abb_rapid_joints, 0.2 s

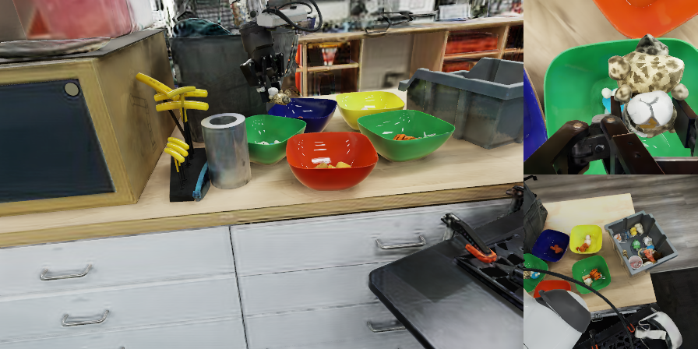R joints 18 40 4 -76 -4 104 -4, 632 235 180, -20 -11 -97, -44 90 -1, 42. Camera -100 578 397, 81 -33 -48, -41 -91 -8
MoveAbsJ [18.1,39.9,4.1,-76.1,-4.4,103.6,-3.9], vmax, fine, tool0;
g_MoveTo 42.4;

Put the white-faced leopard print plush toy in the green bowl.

MoveAbsJ [18.5,43.0,4.4,-72.3,-4.0,103.0,-3.7], vmax, fine, tool0;
g_MoveTo 2.9;
